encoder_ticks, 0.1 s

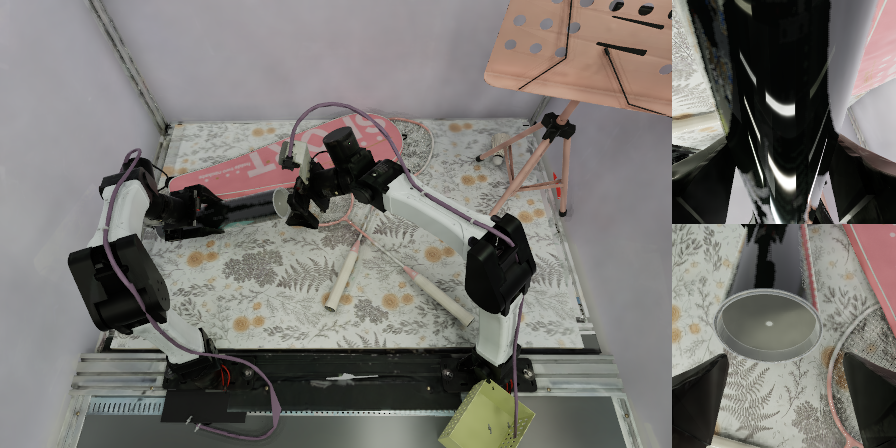R joints 43 109 95 -21 -36 -21, 314 116 213, 9 89 -46, 99 -11 -3, 86. L joints 20 94 71 -59 30 -71, 327 306 136, 30 -42 -86, 95 4 31, 66. Camera -175 -1 955, 51 3 -86, 1 -100 -3
2532,3290,3127,1809,1644,1813,86,2273,3115,2861,1380,2385,1238,66

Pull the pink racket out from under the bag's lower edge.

2500,3215,3101,1734,1630,1795,87,2273,3115,2861,1379,2379,1229,25
